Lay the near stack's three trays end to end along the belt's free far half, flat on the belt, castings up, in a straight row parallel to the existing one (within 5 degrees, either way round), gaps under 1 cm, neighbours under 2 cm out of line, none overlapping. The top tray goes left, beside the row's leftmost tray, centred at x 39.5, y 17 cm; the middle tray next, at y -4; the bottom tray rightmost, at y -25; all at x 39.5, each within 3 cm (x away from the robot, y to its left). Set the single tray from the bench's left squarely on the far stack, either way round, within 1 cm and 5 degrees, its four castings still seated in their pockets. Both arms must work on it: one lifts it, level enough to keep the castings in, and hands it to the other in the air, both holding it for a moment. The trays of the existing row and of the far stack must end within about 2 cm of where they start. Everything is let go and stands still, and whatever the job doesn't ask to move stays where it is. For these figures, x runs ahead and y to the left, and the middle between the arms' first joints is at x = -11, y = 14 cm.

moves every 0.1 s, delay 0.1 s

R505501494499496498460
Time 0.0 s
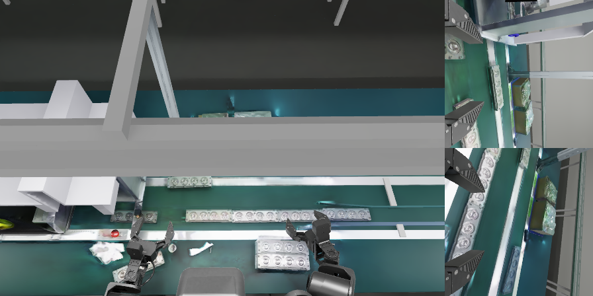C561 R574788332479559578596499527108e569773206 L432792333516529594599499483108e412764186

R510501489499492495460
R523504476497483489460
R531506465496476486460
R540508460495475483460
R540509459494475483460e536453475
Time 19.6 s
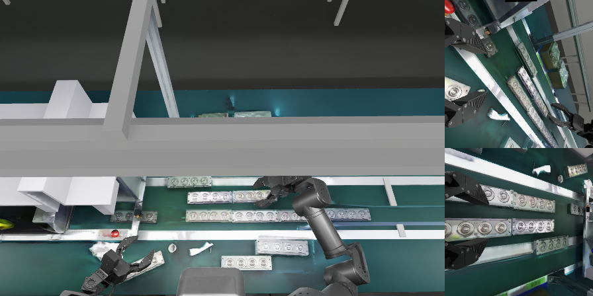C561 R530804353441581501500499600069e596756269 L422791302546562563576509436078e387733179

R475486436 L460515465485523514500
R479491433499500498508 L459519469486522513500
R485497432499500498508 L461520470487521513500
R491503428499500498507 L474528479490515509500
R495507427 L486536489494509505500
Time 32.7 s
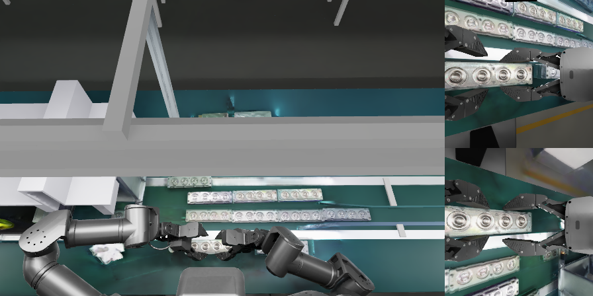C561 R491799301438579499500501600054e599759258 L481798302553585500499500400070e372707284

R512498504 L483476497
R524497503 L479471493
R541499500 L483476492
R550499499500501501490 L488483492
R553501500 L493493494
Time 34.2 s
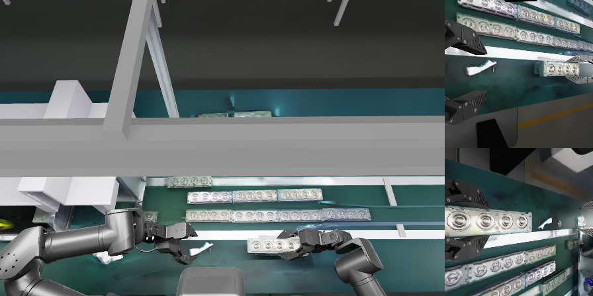C561 R555798301436577501501500600054e614737214 L472785299552586499500499400074e364704273

R521512502
R508512500
R502510500
R499504501
hold
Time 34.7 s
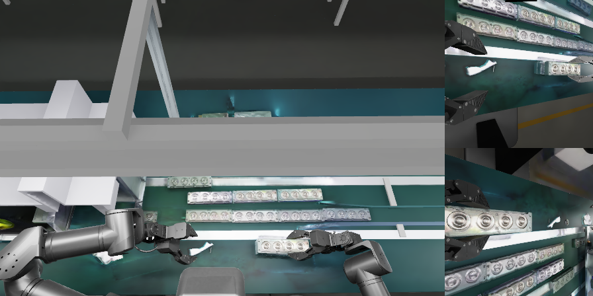C561 R563802301436577502503500600054e613738213 L472785299552586500500499400074e364704273

R500500501500501501519
R500500501500501501519
R506494501500500501517
R512488499500500500507
R522476500
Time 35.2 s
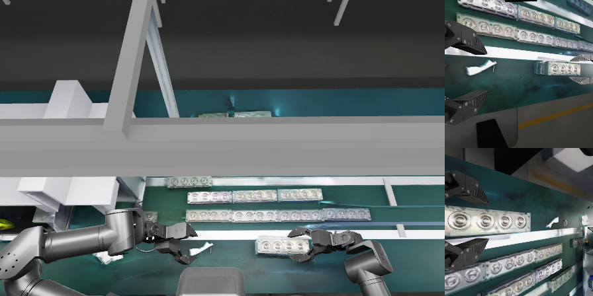C561 R564801302435576502502500600071e613738213 L472785299551586500500499400074e364704273

R529468498
R527472500e504488497
R520480500e505485498
R511491498
R505498498
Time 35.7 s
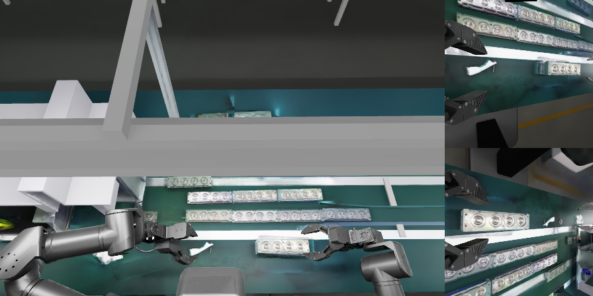C561 R574788302435576503503499600071e614734211 L472785299551586499500499400074e364704273

R502501499
hold
hold
hold
hold
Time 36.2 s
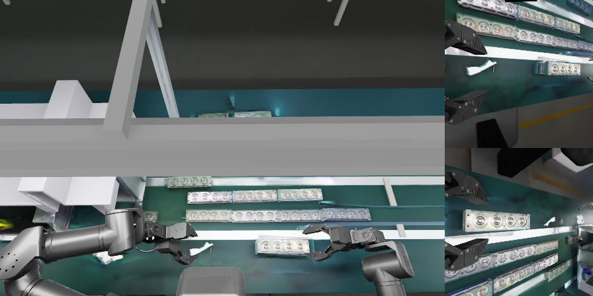C561 R575788301436576503503499600071e614734211 L472785299551586499500499400074e364704273

hold
hold
hold
hold
hold
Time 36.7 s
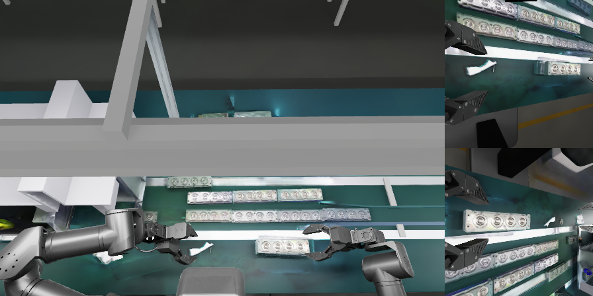C561 R575788301436576503503499600071e614734211 L472785299551586499500499400074e364704273

hold
hold
hold
hold
hold
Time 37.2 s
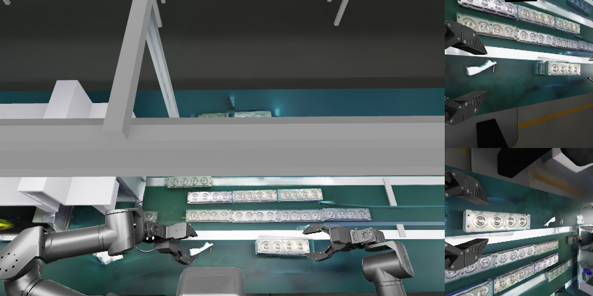C561 R575788301436576503503499600071e614734211 L472785299551586499500499400074e364704273

done
